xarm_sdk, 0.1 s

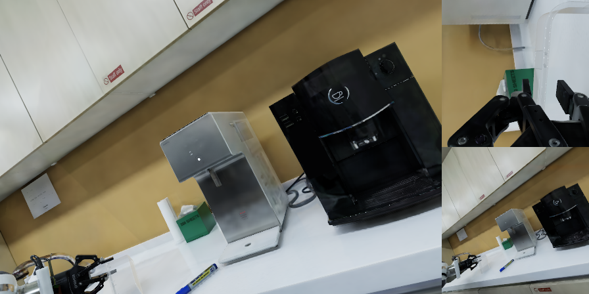R 613 447 121, 76 -62 -19, -14 13 -98, 36. Camera 31 -296 272, 93 36 3, 33 -82 -46
arm.set_servo_cartesian([612.6, 447.3, 121.0, -101.0, 0.6, -129.4])
arm.set_gripper_position(351)

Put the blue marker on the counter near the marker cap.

arm.set_servo_cartesian([611.3, 445.2, 121.9, -101.1, -0.1, -129.2])
arm.set_gripper_position(344)
